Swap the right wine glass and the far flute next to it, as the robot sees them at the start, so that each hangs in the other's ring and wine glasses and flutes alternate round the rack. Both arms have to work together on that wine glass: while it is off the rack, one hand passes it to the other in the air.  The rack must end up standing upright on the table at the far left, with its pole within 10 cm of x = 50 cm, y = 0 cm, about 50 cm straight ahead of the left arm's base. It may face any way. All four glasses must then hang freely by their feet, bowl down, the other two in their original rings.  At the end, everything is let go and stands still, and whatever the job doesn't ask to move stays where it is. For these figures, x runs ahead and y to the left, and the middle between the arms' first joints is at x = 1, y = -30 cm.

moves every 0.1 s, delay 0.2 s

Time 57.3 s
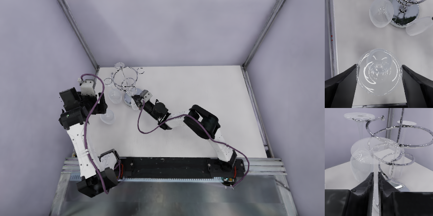C561 R451692380425473560564494577007 L415676355507562579600499492070

R498499510
R499498508
R501498507
R502497507
R502497507
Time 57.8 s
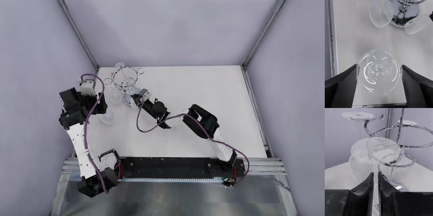C561 R450693381425474560564494577007 L415676355507562579600499492070

R502497507
R502497506
R501498504
hold
R498500498
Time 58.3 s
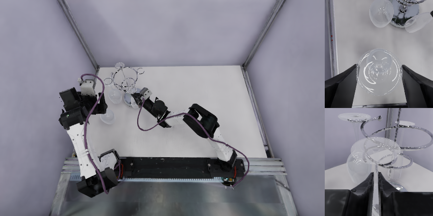C561 R451692383425473560564495577007 L415676355507562579600499492070

R499500498
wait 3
R499502499
R500503499
R500507500
R500509501
R500509501
